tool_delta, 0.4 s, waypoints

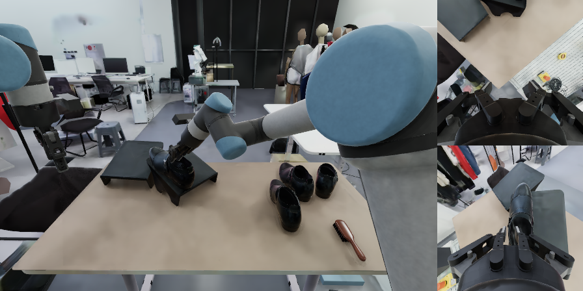R -160 384 673, -57 78 25, 60 20 77, 22. L -408 272 452, 0 100 -1, 75 -1 -67, 85. Camera 583, 0 45 90, 100 0 0

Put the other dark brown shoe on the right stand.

R418561417473492524501 L500500500
